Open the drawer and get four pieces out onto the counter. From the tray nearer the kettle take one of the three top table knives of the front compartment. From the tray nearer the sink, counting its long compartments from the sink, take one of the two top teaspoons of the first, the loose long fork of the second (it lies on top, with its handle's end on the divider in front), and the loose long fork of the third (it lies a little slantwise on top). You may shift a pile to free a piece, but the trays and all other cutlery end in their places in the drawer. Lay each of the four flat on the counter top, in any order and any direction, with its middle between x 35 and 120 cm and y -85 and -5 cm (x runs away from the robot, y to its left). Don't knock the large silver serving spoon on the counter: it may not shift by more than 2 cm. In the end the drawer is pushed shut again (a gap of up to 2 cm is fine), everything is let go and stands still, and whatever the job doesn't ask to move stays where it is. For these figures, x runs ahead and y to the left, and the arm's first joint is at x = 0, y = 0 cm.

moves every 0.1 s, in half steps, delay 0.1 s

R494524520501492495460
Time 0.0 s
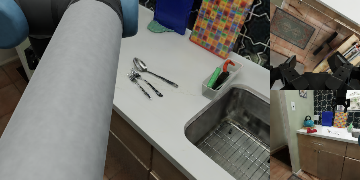C544 R454606357501600499594499465085

R486548539503484489460
R475582567503474482460
R471598579503468477460
R467614588502464473467
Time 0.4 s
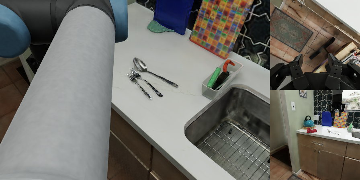C544 R450617368511599503597490478044

R467616588504462472479
R465618589504464472492
R465616589503462475500
R465618589502464473500
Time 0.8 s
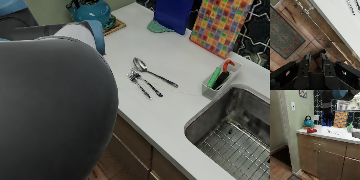C544 R444638385526596510596473500023

R466616591502462473500
R465616592504462472500
R465614592503462475500
R465616592505464474500
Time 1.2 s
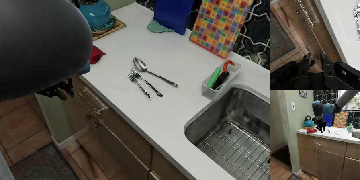C544 R438659403539590521588457522023

R465616592504464472500
R465616592504462472500
R465616592502462473500
R468606583503466475500
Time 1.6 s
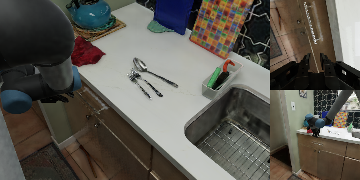C544 R431680421547582534572442539023

R470598574503468477500
R477574554501476483500
R483558541502482487500
R493528519500492493500
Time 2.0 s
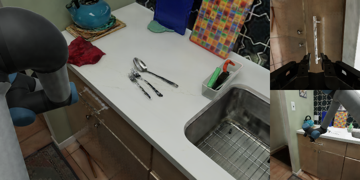C544 R427694433550575543558434548023

R499514505
R500502496
hold
hold
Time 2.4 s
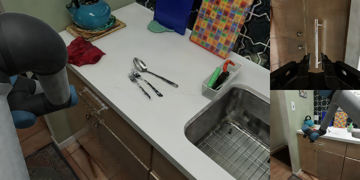C544 R426696433550574544556433549023

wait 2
R515520512
R529540524
R545560538
R549566542
R549564542
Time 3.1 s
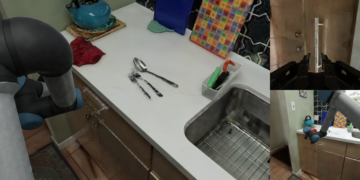C544 R433704439550574544556433549023

R544558537
R534548529
R528540523
R519530516
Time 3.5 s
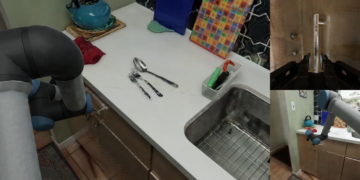C544 R439713445550574544556433549023

R515524512
R510522508
R511520507
R508514505
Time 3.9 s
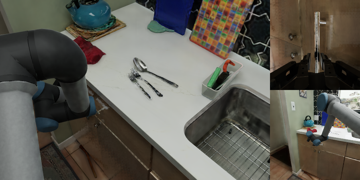C544 R441717447550574544556433549023

R507508503
R503504501
R503504501
R503504501
R503504501
hold
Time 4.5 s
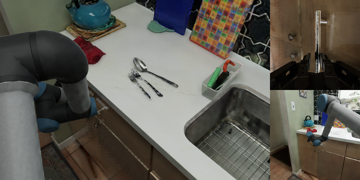C544 R442718447550574544556433549023

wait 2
R496500498
R493500497
R491500494
R490498492
R483498484
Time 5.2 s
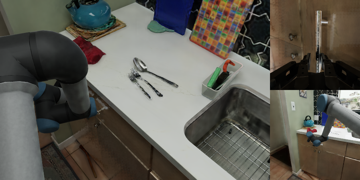C544 R441718446550574544556433549023

R476498480
R463498466
R453498458
R438498444
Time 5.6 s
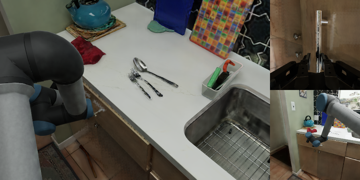C544 R436718441550574544556433549023

R429498438
R421498431
R418498428
R416498427
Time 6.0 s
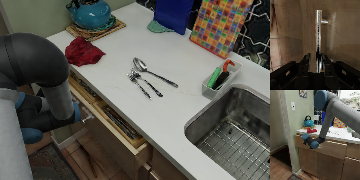C544 R423718430550574544556433549023

R415498426
R415496426
R416496425
R417496426
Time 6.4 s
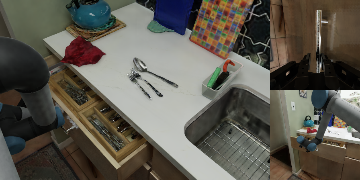C544 R407718417550574544556433549023

R418496428
R418494428
R417494426
R416494427
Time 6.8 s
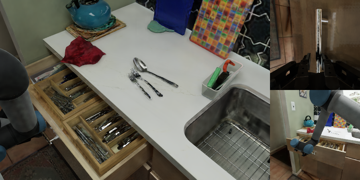C544 R393718404550574544556433549023

R416494427
R421494431
R423494435
R428494441
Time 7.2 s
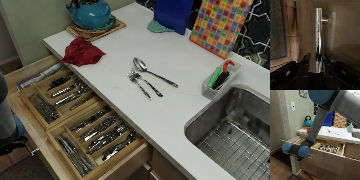C544 R379718391551574544556433549023

R433494445
R443496448
R447496452
R454498460
